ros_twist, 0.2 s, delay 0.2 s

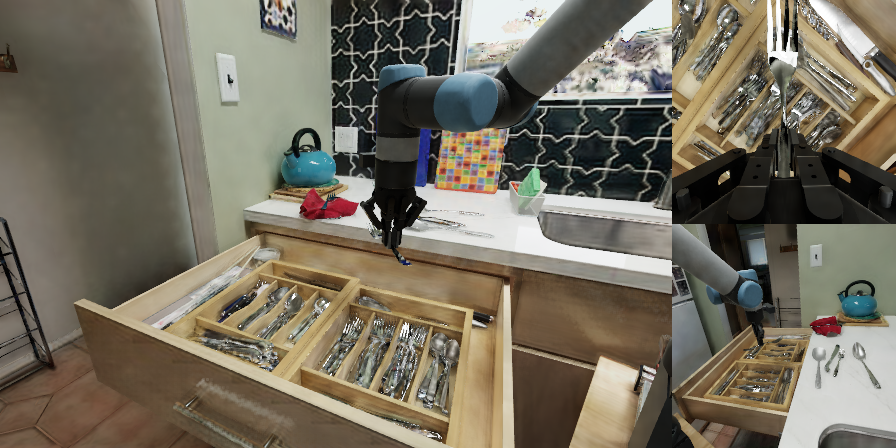R 474 32 66, 2 -2 -100, -51 -86 0, 8. Camera 131 525 301, 67 -67 -33, -71 -71 -1

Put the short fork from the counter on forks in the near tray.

twist: {linear: {x: -0.006, y: 0.016, z: 0.000}, angular: {x: -0.02, y: 0.00, z: 0.00}}
gripper: {position: 0.000}
